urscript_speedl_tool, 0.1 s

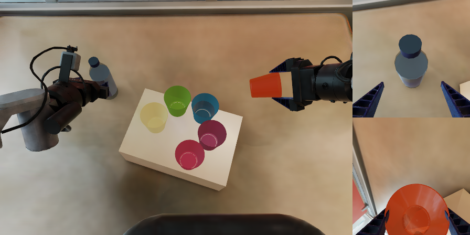R 295 654 372, -37 81 46, 18 55 -82, 78. L -260 672 396, 12 64 75, 99 0 -17, 88. Camera 850, 0 93 38, 100 0 0

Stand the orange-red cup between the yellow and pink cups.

speedl(in_tool([-0.263, -0.204, -0.087, 0.31, -0.03, -1.39]), a=5) # right
rq_move(165) # right
speedl(in_tool([0.000, 0.000, 0.000, 0.00, 0.00, 0.00]), a=5) # left
rq_move(35) # left
